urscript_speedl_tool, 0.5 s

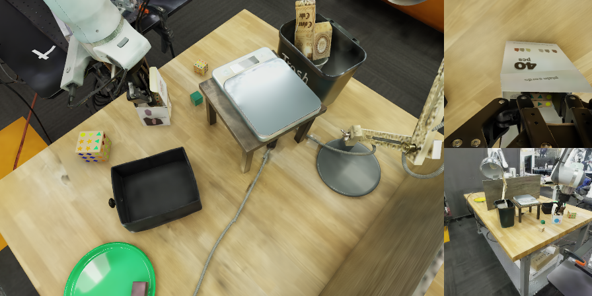R -171 544 417, 19 98 3, -9 -2 100, 29. Camera 618, 0 89 45, 100 0 0

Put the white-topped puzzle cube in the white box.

speedl(in_tool([0.000, 0.000, -0.001, 0.00, 0.00, 0.00]), a=5)
rq_move(254)
